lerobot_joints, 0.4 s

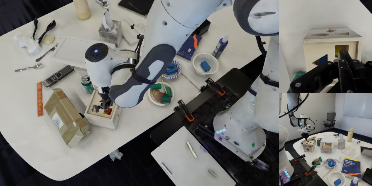R joints 22 23 17 -131 -13 152 13, 401 344 209, -2 1 -100, -58 82 2, 4. Camera 60 470 978, 35 -30 -89, -63 -78 1
{"j1.pos": 21.9, "j2.pos": 23.0, "j3.pos": 17.0, "j4.pos": -131.2, "j5.pos": -12.7, "j6.pos": 152.5, "j7.pos": 12.8, "grip.pos": 4}

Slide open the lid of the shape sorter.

{"j1.pos": 24.7, "j2.pos": 27.0, "j3.pos": 15.1, "j4.pos": -127.3, "j5.pos": -15.6, "j6.pos": 153.1, "j7.pos": 14.9, "grip.pos": 0}
